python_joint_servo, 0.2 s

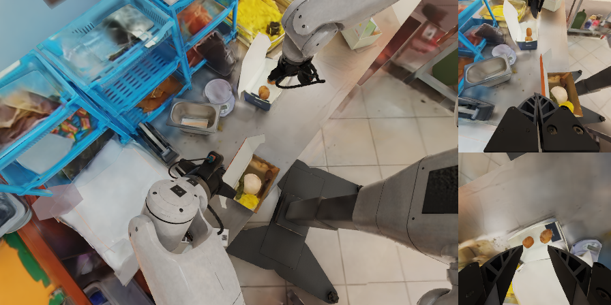R joints 51 -61 -73 -106 18 -17 54, 403 -286 173, 3 -22 -97, 53 83 -17, 43. L joints -2 -43 2 -82 -40 22 -72, 459 86 215, -7 -58 -81, -99 13 -1, 0. Camera 392 191 770, 11 -26 -96, -91 -41 1
right.servo_j([0.898, -1.058, -1.280, -1.846, 0.307, -0.292, 0.949])
right.gripper.move(0.043)
left.servo_j([-0.038, -0.757, 0.033, -1.433, -0.706, 0.384, -1.252])
left.gripper.move(0.000)

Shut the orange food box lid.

right.gripper.move(0.044)
left.servo_j([0.002, -0.796, 0.051, -1.393, -0.692, 0.350, -1.222])
